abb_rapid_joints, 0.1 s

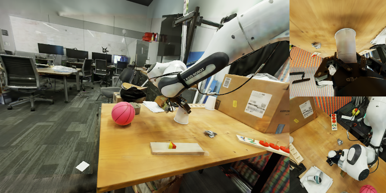R joints 25 37 -2 -87 -45 98 129, 644 78 78, 1 -75 -66, 100 1 1, 69. Camera 91 535 330, 91 -30 -29, -28 -95 13
MoveAbsJ [24.9,37.4,-2.3,-87.0,-45.0,97.9,129.3], vmax, fine, tool0;
g_MoveTo 68.5;

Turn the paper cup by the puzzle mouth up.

MoveAbsJ [20.1,29.5,0.2,-90.2,-37.9,101.4,123.8], vmax, fine, tool0;
g_MoveTo 67.8;
